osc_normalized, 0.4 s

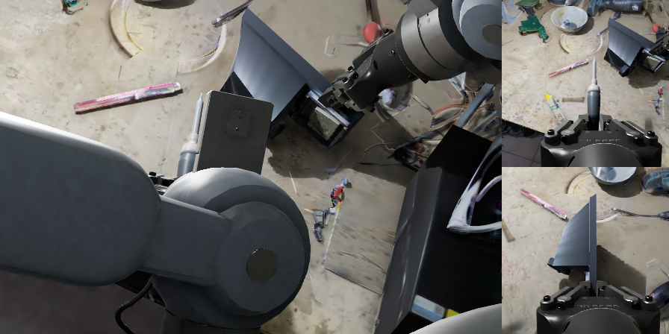R 542 -152 84, 29 19 -94, 73 -68 9, 9. L 400 24 137, 56 -13 -82, -22 -98 0, 17. Camera 3 205 870, 48 -28 -83, -14 -96 24

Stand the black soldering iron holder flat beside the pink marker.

[-0.076, 0.126, 0.006, 0.192, 0.153, -0.362, 1.00, 0.000, -0.002, 0.001, 0.000, 0.000, 0.000, 1.00]
